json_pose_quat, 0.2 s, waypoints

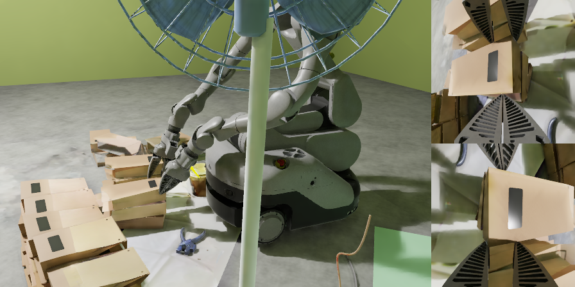R 546 -207 168, 40 0 -92, 92 -4 39, 49. L 550 -55 177, 47 -36 -81, -86 4 -52, 0. Camera 834 1425 936, -32 -88 -34, -94 34 0
{"right": {"position": [0.546, -0.207, 0.168], "rotation": [0.140, 0.706, 0.679, 0.146], "gripper": 0.049}, "left": {"position": [0.550, -0.055, 0.177], "rotation": [0.063, -0.621, 0.720, -0.303], "gripper": 0.000}}

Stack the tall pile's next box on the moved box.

{"right": {"position": [0.546, -0.210, 0.167], "rotation": [0.141, 0.707, 0.678, 0.145]}, "left": {"position": [0.550, -0.052, 0.175], "rotation": [0.068, -0.621, 0.720, -0.302]}}
